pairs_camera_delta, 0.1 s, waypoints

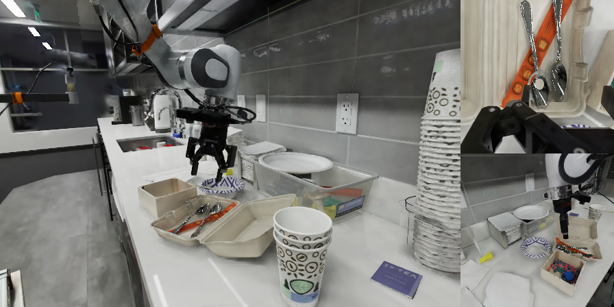R -67 66 719, -18 98 7, -88 -19 44, 77. Camera 337, -3 -97 -23

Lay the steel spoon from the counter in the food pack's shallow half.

position x=-11 y=-40 z=-13 rotation rx=+0.1 ry=-0.1 rz=+1.3 grip=+11
